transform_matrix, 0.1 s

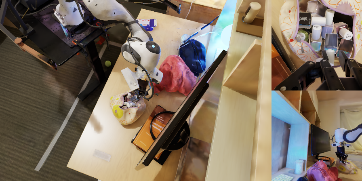R 738 -157 103, -2 -27 -96, -91 40 -9, 26. Camera 1074 -530 1138, -31 33 -89, 74 67 -1
matrix: -0.407 -0.913 -0.020 0.738 -0.877 0.397 -0.271 -0.157 0.255 -0.093 -0.962 0.103; gripper: 0.026

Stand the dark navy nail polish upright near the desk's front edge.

matrix: -0.406 -0.914 -0.014 0.744 -0.878 0.395 -0.272 -0.157 0.254 -0.098 -0.962 0.100; gripper: 0.027
